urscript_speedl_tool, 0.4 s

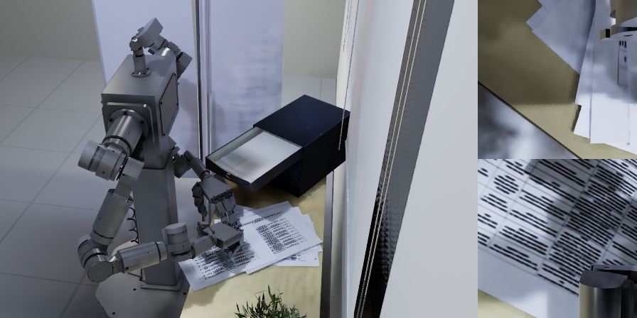R -75 1329 1353, -24 97 6, -90 -20 -38, 96, tips -60 -42 149, -90 -150 147, -68 -174 144, -6 -90 64. L -88 1348 1564, -11 99 -4, 83 7 -55, 94, tips -60 62 142, -80 167 130, -59 194 128, -11 105 32. Camera 1374, 0 56 83, 100 0 0

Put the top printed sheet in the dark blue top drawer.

speedl(in_tool([0.002, 0.050, 0.005, 0.00, 0.00, 0.00]), a=5) # right
rq_move(57) # right
set_thumb([0.000, 0.000, 0.000]) # right
set_index([0.000, 0.000, 0.000]) # right
set_middle([-0.006, -0.009, 0.000]) # right
set_ring([0.000, 0.000, 0.000]) # right
speedl(in_tool([0.000, 0.000, 0.000, 0.00, 0.00, 0.00]), a=5) # left
rq_move(66) # left
set_thumb([0.000, 0.000, 0.000]) # left
set_index([0.000, 0.000, 0.000]) # left
set_middle([-0.002, 0.004, -0.001]) # left
set_ring([0.000, 0.000, 0.000]) # left
